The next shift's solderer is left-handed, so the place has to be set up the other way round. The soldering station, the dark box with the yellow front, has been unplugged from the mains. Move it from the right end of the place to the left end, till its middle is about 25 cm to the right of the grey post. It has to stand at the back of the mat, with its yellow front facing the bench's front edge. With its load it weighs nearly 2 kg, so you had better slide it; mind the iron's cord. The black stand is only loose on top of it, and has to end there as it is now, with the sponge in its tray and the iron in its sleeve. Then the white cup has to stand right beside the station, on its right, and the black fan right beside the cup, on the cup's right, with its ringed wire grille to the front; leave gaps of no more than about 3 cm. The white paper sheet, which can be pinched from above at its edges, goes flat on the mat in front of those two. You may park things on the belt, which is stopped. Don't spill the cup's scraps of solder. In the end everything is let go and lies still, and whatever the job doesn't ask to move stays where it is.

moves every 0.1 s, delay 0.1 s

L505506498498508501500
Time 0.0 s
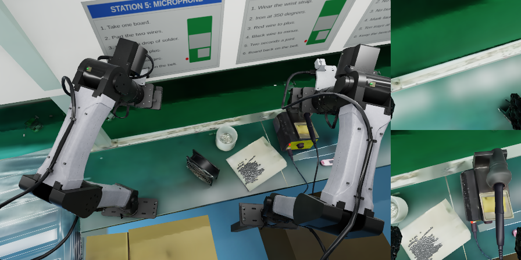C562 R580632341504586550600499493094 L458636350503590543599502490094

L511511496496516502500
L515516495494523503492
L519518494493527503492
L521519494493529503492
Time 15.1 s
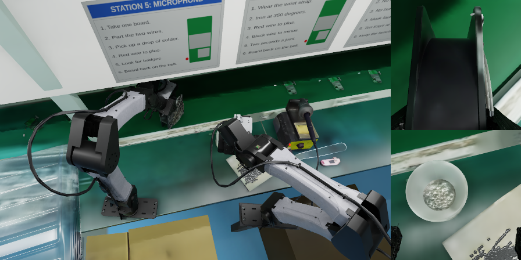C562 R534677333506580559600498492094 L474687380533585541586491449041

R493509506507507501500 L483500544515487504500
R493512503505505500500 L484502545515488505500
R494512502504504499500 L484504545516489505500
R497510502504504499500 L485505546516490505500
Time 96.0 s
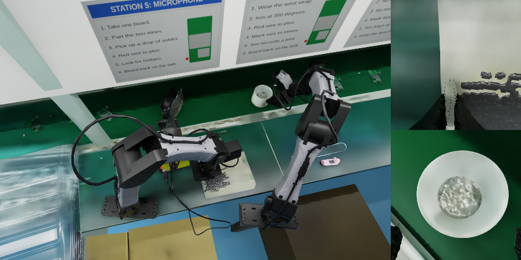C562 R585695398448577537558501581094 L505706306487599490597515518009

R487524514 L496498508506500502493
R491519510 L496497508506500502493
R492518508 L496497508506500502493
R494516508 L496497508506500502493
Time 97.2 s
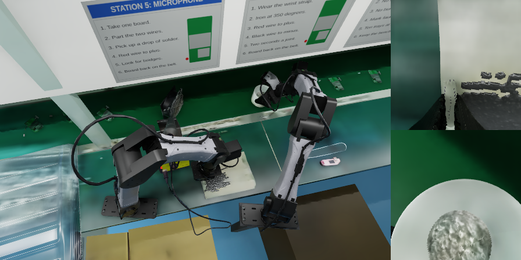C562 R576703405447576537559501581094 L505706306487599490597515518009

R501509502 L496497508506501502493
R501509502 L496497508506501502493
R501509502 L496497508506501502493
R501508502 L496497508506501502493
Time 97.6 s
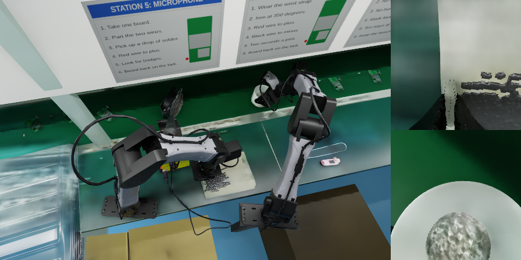C562 R576704405448576538559501581094 L505706306487599490597515518009

R500507500 L496497508506501502493
R500505499 L496497508506501502493
R500503499 L496497508506501502493
L496497508506501502493
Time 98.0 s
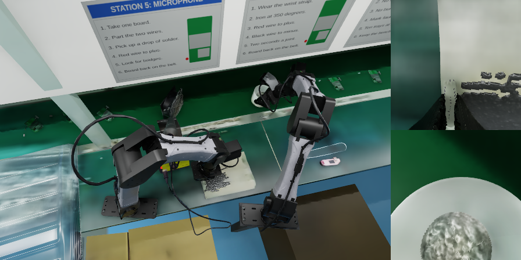C562 R576706405449577538560501580094 L505706306487599490597515518009

L496497508506501502493
L496497508506501502493
L496497508506501502493
R500500499500500500494 L496497508506501502528
R500500499500500500494 L496497508506501502528
R500500500500500500488 L499498509506501501520
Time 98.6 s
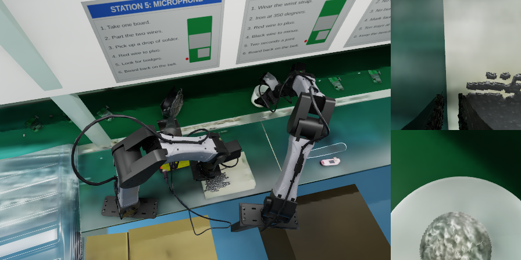C562 R576706405449577538560501580090 L503706306483598489597518518025

R500498500500500500488 L507500510506500497500
R499499499499500501488 L508500510507500496500
R499499499499500501494 L508500510507501496500
R500499499500500501494 L508500510507501496500
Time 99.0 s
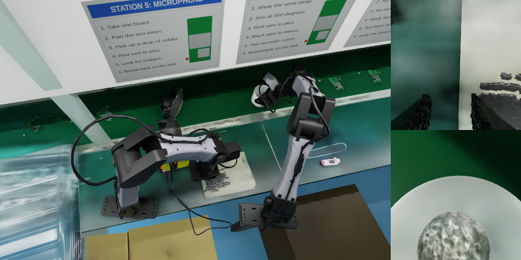C562 R576706406449577538560500580084 L501706306482598489596520518034

R501485499500500501494 L512487511507501496500
R502471498500500501504 L515474512507501496500
R503457498 L519460517507505492500
R504444500 L523448522507509488500
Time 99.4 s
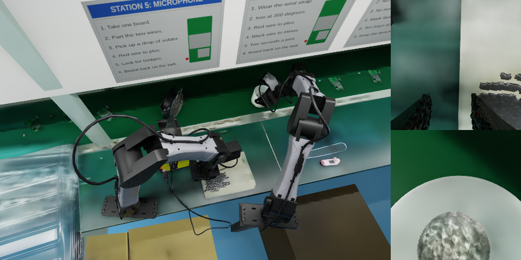C562 R576705405448577537560502580084 L502705306481598489596521518035

R503451501503499499500 L522440524507512485500
R502461499503499499500 L516439524507514485500
R502471497 L511440523507514485500
R503473499504499499500 L508447517506511487500
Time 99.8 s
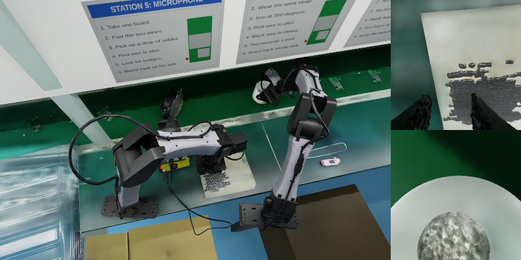C562 R576699405448578535560504580084 L508698311488599492599513510035

R503472502505499499500 L508449515506510487500
R504472503506499499500 L508451514506509487500
R504473504506499498500 L508450514507508486500
R504476503506500499500 L509450514507507486500
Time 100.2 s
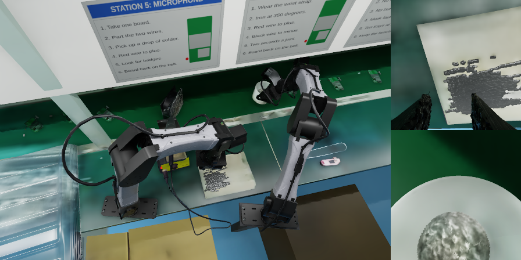C562 R575697404447578534560505580084 L510694313492599491600508502035

R503481503505500499500 L509451513507506487500
R502490502 L508453513507506487500
L507454513507506488500
R499504501 L506454513507505488500
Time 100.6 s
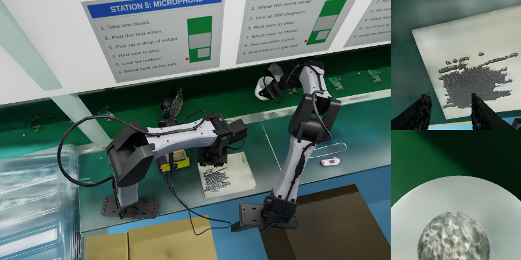C562 R577691405449577538560500580084 L511690314496600491600504497035

R499505501 L507454512507505488500
R499504501 L505457511508504488500
R499504500 L504459509508503489500
R499505500 L504460509508502490500
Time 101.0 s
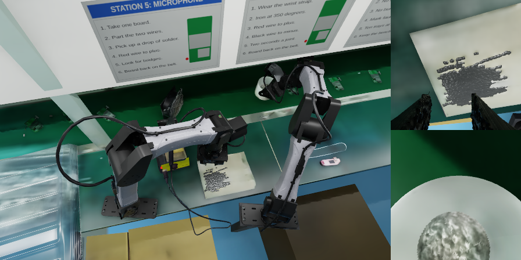C562 R577691405449577538560500580084 L512689315497600491600502494035

R499505499 L504461509507502490500
R499505499 L503461509507501490500
R499505499 L503465508507501491500
R499504499 L501473506506501493500
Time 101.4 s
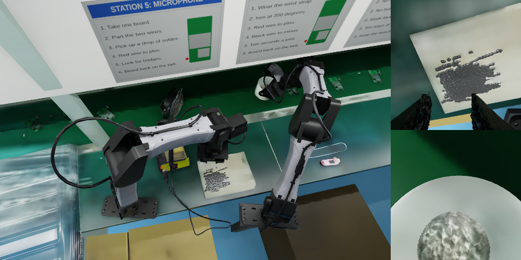C562 R577691405449577538560500580084 L513684317502600493600498493035

R499504499 L500484504504501496500
R499505499 L500494502
R499505499 L500499502
R499505499 L500500502
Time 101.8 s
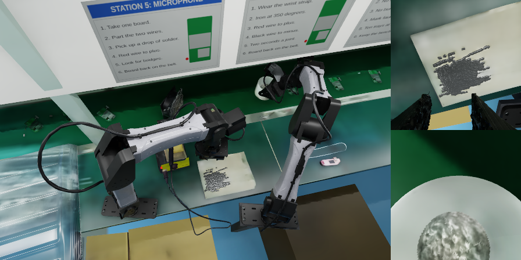C562 R576691405448577538560500580084 L513679317506600496599493492035

R499505499 L500500502
R500504500 L500500502
R500503501 L500500502
R500502501
R500502501
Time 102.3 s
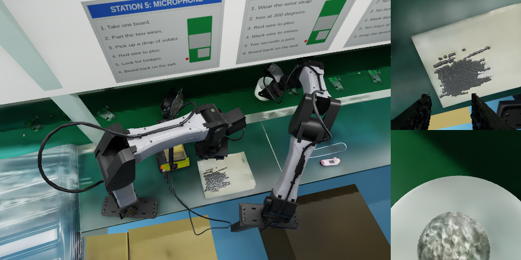C562 R576691405448577538560501580084 L513679317506600496599494492035

R500502501
R500502501
R500502501
R500502501
R500502501
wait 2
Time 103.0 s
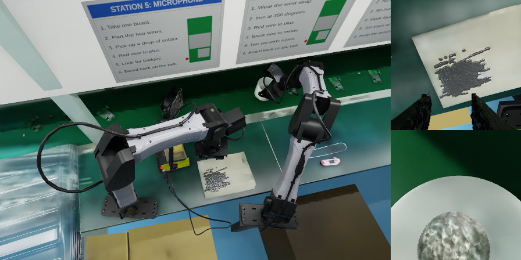C562 R576692405448577537560501580084 L513678317506600497599494492035

hold
hold
hold
R495498487 L500496514505501500500
R490499472 L499490527510502501500
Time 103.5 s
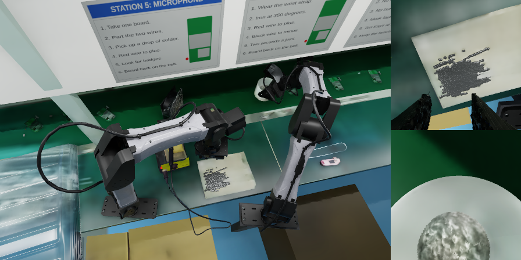C562 R576692405448577537560501580084 L513678318506600497599493492035

R486496459 L499485539514503501500
R491478473505500498500 L502486532512503500500
R493465481510500497500 L502487533513504501500
R492467478510500497500 L502488535513505502500
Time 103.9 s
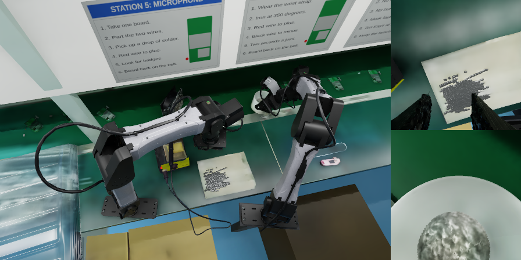C562 R573699392446578532560508580084 L512675327507599508599494491035

R487476464506500498500 L503484543516505502500
R490480473505500498500 L503489534512504502500
R490481475506500498500 L501493534513504504500
R488482472506500498500 L501495537513505504500
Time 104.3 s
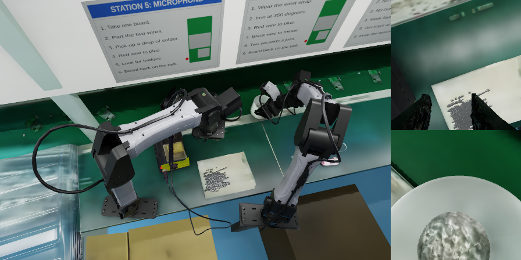C562 R570696382447578534560506580084 L511669336507598521599496487035

R484484461505500499500 L501492544516505503500
R488482472505500499500 L503495537513504502500
R486482475505500499500 L500497537512504501511
R483484473505500499500 L496497540511505500511
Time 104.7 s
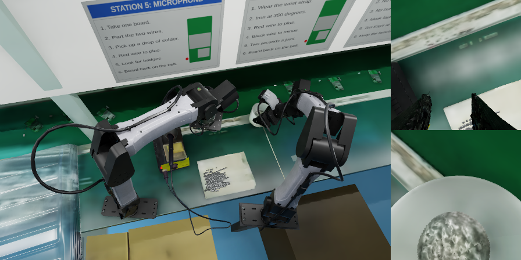C562 R566695372447578535560504580084 L509667346505595532599500483037

R477487462503500499500 L491497546512505500506
R483487472503501499500 L494500534509505500500
R480487480504501499500 L491501531509506500512
R475491483504502499500 L488500532510507498512
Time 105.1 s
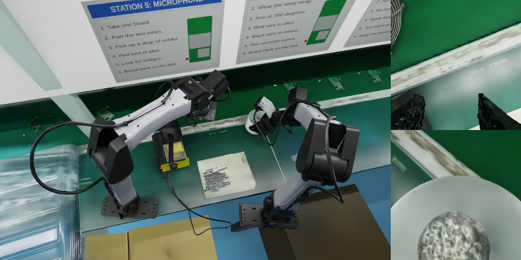C562 R561694362447577535559504581084 L504667357506592540598502481048

R466494476503501499500 L482498539511507497506
R463493480503502498500 L481495542512507496513
R465492488503504497500 L486494542512509494513
R466494494503505497500 L489495540512510494507
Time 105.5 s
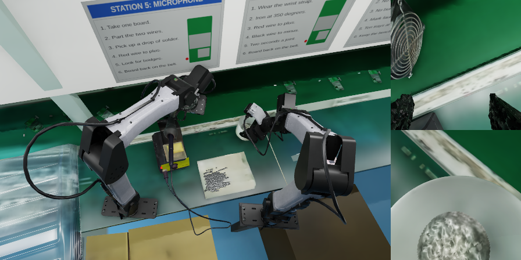C562 R548694355445576533556505583084 L494668368506588547598505479066

R466496495503506497500 L486497537512511494512
R467497495503506497500 L484498534512511493512
R468496496504507497500 L482497532512511493506
R468494498505507497500 L481498524511512493500
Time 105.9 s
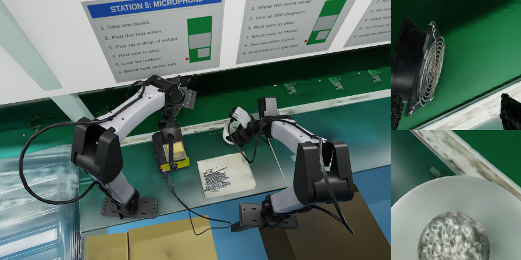C562 R534695351445577531555506583084 L483670378509585553597505475080

R468494499505507498500 L480499517509513494500
R468493500506507498500 L478502510507513494500
R468493501506508498500 L477502507506513495500
R468493501506508498500 L477504504505512495500
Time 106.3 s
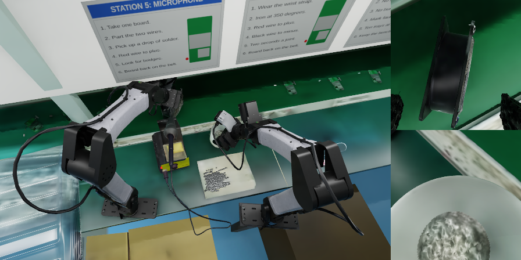C562 R520696347445578530554506584084 L470673382514582555595504470080

R468494501506508499500 L477505501505513495500
R471497502506509499500 L490501502505511495500
R475500504505509499500 L504496504505510495500
R480502506504509498500 L514492506505509495500
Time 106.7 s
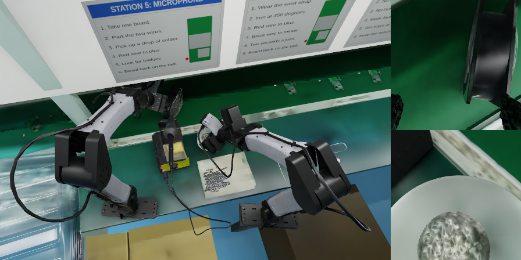C562 R507695344445577531554504584084 L459677381517582554594503466080

R485502507504508498500 L516492505505507495500
R490497510506508499500 L514492505504505495500
R492495513507507500500 L514493505504505496500
R493495514508506501500 L511494504503504496500
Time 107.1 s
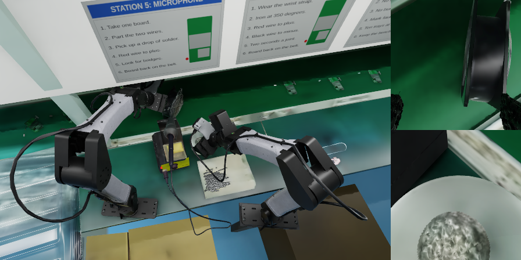C562 R502699342447579530556505583084 L460676381520581555593502463080

R494497513507505500500 L508496503503503498500
R494498512507505500500 L506497501
R494498511507505500500 L503499500
R495499510507505500500
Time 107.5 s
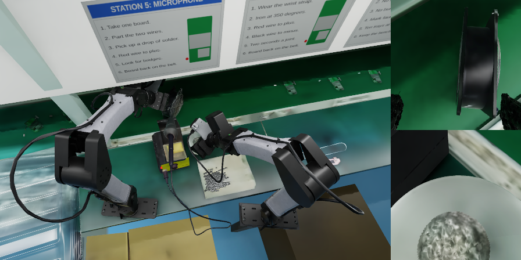C562 R500700342447579532557505582084 L462675382524579557592501460080

R495501509506504500500 L499502499
R497500508505504500500 L499502499
R499500508505504500500
R499500507505504499500
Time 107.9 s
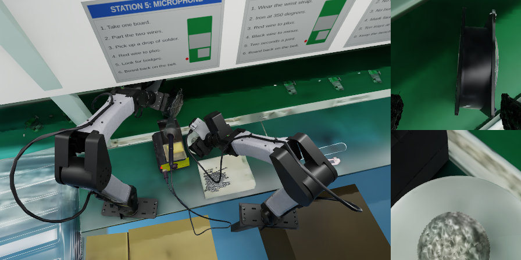C562 R498700343447578534558504582084 L463675382524579557592501460080

R500500507505503499500
R500500506504503499500
R500500506504503499500
R501500506504503499500
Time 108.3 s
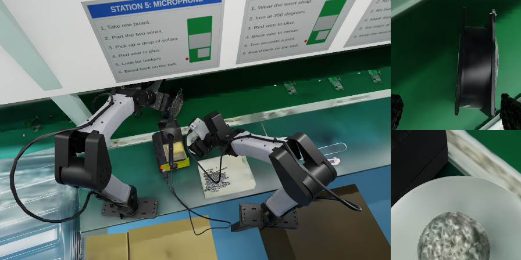C562 R498700343447578535558503581084 L463675382524579557592501460080

R502500504503502499500
R503500502
R504500501
R504500501
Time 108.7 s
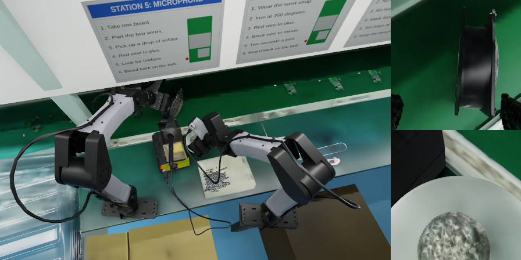C562 R497700344448577537559501581084 L463675382524579557592501460080

R503500501
R503500500
R503500500
R503500500
R503500500
R503500500
R503500500
R503500500
R502500500
R502500499
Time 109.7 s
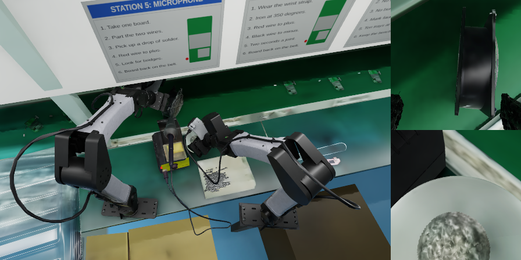C562 R497700344448577538559500581084 L463675382524579557592501460080

hold
hold
hold
hold
hold
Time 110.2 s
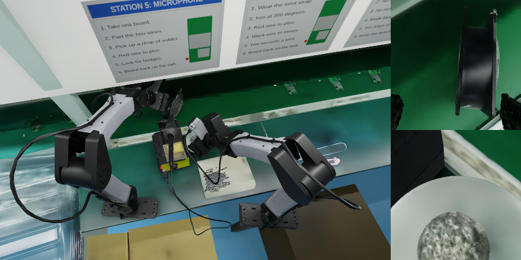C562 R497700344448577538559500581084 L463675382524579557592501460080

hold
hold
R500500499499500500514
R500500498499500500511
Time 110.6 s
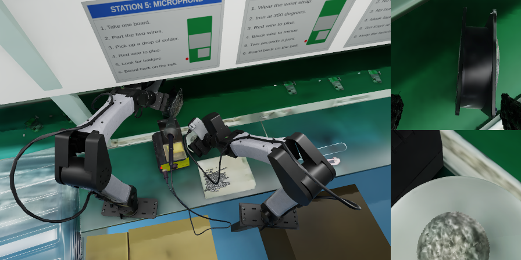C562 R498700345449577539560499580085 L463675382524579557592501460080

R499500498499499501507
R496497499500499503500
R495496500500498503500
R495496501500499503500
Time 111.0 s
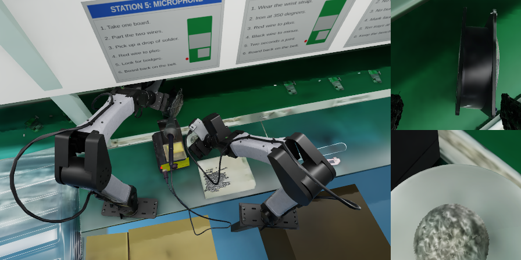C562 R499702344451578538560499580094 L463675382524579557592501460080

R503484496500499503500
R510472490501499503500
R510474489
R513476484
R517482480496497499500
